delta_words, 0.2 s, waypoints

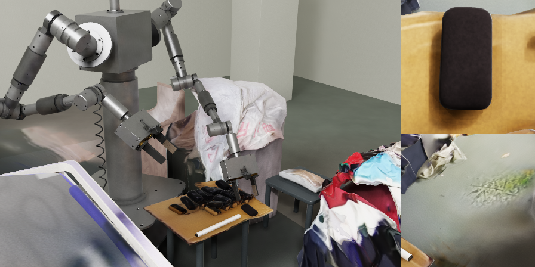R -108 561 1352, 74 61 -26, -35 2 -94, 78. L 191 886 1689, 25 84 -48, -88 -2 -48, 78. Camera 1291, 0 34 94, 100 0 0

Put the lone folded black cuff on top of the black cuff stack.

R right 0 L right 2 down 1 away 2 tipaway 0
